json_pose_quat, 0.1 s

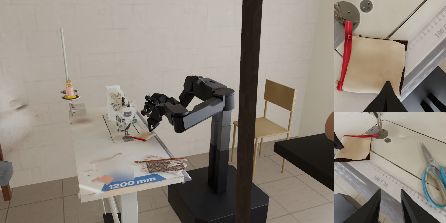R 480 -214 71, 69 45 -58, 55 -84 0, 30. L 515 -21 39, 27 -29 -92, -72 -69 0, 0. Base. Camera 1059 1638 805, -35 -87 -34, -93 37 0
{"right": {"position": [0.480, -0.214, 0.071], "rotation": [0.130, -0.851, -0.253, -0.442], "gripper": 0.030}, "left": {"position": [0.515, -0.021, 0.039], "rotation": [0.080, 0.901, -0.385, 0.185], "gripper": 0.000}, "base": [0.000, 0.000, 0.000]}

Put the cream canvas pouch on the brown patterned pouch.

{"left": {"position": [0.516, -0.024, 0.038], "rotation": [0.083, 0.898, -0.389, 0.186]}, "base": [0.000, 0.000, 0.001]}
